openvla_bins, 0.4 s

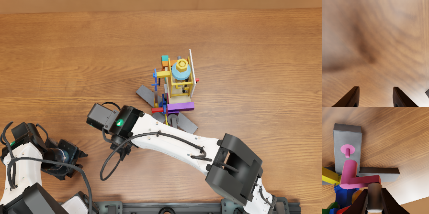R -71 41 838, 7 -11 99, -88 -47 1, 14. L -248 166 855, 39 20 90, 39 -92 3, 36. Camera 913, 0 -34 -94

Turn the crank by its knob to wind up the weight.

128 128 128 128 129 128 0 128 128 128 128 128 128 96
